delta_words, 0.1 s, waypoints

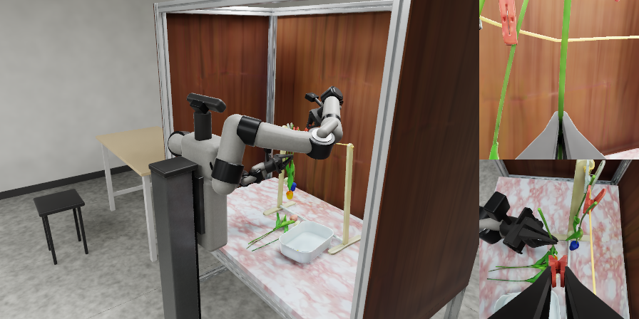R 301 388 1480, -45 71 55, 77 -2 64, 12. L 236 550 1540, 91 -32 27, 27 -4 -96, 3. Base. Camera 895, 0 34 94, 100 0 0

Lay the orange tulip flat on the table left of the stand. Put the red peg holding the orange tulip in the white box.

R left 12 down 19 near 43 tipnear 1 tipleft 1 close 12 L left 46 down 32 away 43 tipnear 2 ccw 7 tipleft 7 close 3 B499500500
